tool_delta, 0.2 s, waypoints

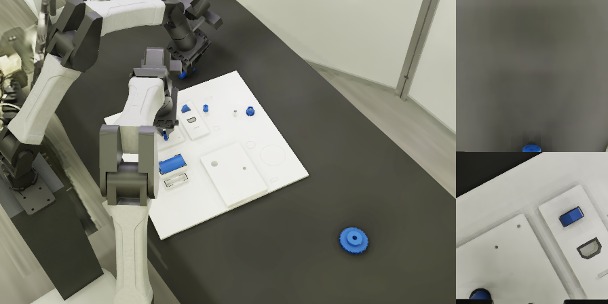R -151 1051 810, 2 92 40, 100 -1 -4, 9. L -114 1083 1050, 24 94 23, 69 0 -73, 25. Camera 1098, 0 81 58, 100 0 0

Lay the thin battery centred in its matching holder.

R500500500500500500491 L503500497499501501499
